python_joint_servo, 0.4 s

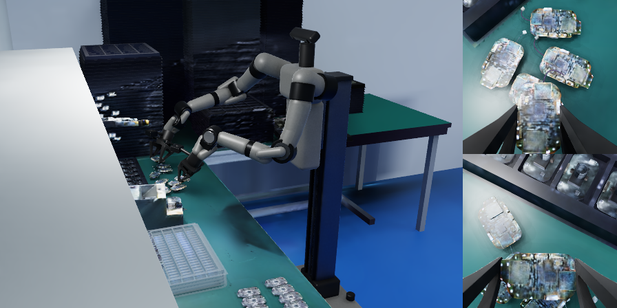R joints -20 54 -21 -93 38 42 -21, 527 -341 63, 52 23 -82, 41 -91 0, 65. L joints -14 6 -40 -101 14 68 -1, 477 -95 59, 40 -40 -82, -72 -70 0, 36. Camera 950 1680 829, -34 -88 -34, -93 36 0
right.servo_j([-0.345, 0.950, -0.375, -1.616, 0.665, 0.726, -0.365])
right.gripper.move(0.065)
left.servo_j([-0.239, 0.107, -0.694, -1.754, 0.249, 1.184, -0.018])
left.gripper.move(0.036)

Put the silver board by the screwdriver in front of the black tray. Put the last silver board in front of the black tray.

right.servo_j([-0.335, 0.899, -0.300, -1.550, 0.745, 0.781, -0.236])
right.gripper.move(0.052)
left.servo_j([-0.286, -0.027, -0.735, -1.600, 0.191, 1.147, -0.058])
left.gripper.move(0.024)
